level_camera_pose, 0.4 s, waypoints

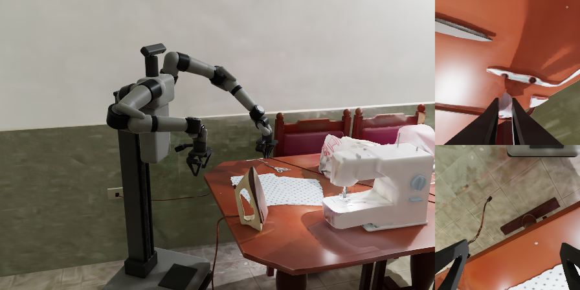R -77 696 1596, -2 100 1, 34 0 94, 89. L 264 793 1992, 4 100 8, -88 0 48, 13. Camera 818, 0 34 94, 100 0 0
R481674649498600501534500594089 L566698748504600508412500548013

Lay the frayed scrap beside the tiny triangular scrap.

L567701749505600509413500549008
